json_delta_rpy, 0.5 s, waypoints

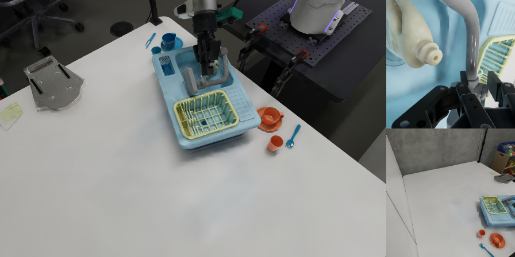R 457 -84 142, 43 59 -68, 9 73 68, 32. Camera 818 228 657, -32 -33 -89, -73 68 1

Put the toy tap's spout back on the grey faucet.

{"arm": {"position": {"x": 16.1, "y": 21.3, "z": -26.4}, "rotation": {"roll": -0.2, "pitch": -0.3, "yaw": 0.3}, "grip": 0.35}}
